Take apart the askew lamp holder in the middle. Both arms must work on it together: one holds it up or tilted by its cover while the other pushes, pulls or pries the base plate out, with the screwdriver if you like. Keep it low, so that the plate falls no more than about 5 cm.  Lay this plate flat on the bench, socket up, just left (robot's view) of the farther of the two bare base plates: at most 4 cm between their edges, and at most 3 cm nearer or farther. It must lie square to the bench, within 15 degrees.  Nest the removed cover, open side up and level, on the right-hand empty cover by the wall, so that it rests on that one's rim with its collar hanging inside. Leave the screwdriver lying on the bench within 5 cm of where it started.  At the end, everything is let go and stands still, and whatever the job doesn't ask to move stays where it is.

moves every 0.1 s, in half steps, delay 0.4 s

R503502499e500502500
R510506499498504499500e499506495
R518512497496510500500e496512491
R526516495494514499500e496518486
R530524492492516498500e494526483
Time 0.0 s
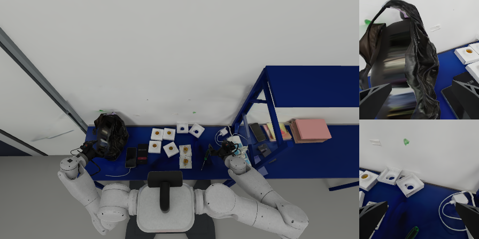C562 R558795366475558578596501529089e605718254 L381794365531559574593499462090e408782259

R528528491491518499500e492534482
R525534489489518503500e489542482
R517538487488518505500e488548484
R508542486488518505500e486554487
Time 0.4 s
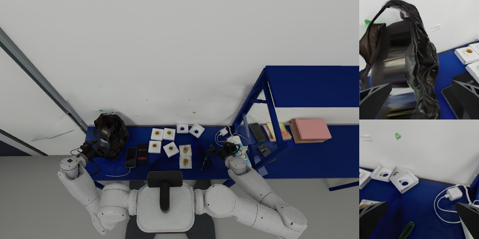C562 R563798364483562577598501521089e604722252 L381794365531559574593499462090e408782259

R491544488487514506500e485562494
R476546490484512507500e483568502
R459542495486508508500e480570511
R442538501488502509500e480570518
